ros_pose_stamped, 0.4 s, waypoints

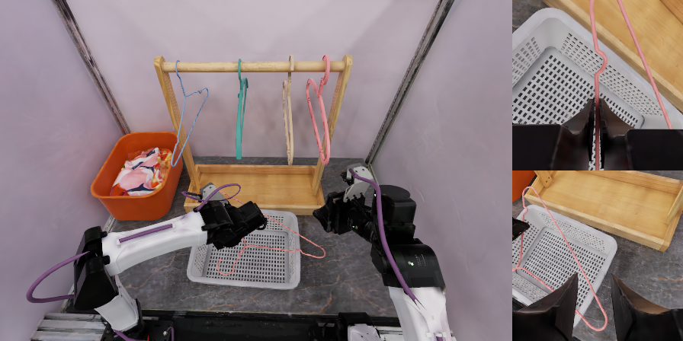R 235 -217 325, 79 47 -39, 44 -88 -17, 35. L 285 43 190, 76 25 -60, 52 -78 34, 5. Camera -116 -66 849, 68 4 -73, 4 -100 -2
right_pose: {position: {x: 0.2354, y: -0.2173, z: 0.3247}, orientation: {x: -0.822, y: -0.143, z: -0.516, w: 0.196}}
right_gripper: {position: 0.0348}
left_pose: {position: {x: 0.2850, y: 0.0430, z: 0.1897}, orientation: {x: 0.830, y: 0.330, z: 0.449, w: 0.026}}
left_gripper: {position: 0.0046}

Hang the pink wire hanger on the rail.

right_pose: {position: {x: 0.2334, y: -0.2154, z: 0.3239}, orientation: {x: -0.830, y: -0.126, z: -0.513, w: 0.182}}
right_gripper: {position: 0.0403}
left_pose: {position: {x: 0.2832, y: 0.0526, z: 0.1932}, orientation: {x: 0.857, y: 0.280, z: 0.433, w: 0.000}}
left_gripper: {position: 0.0000}
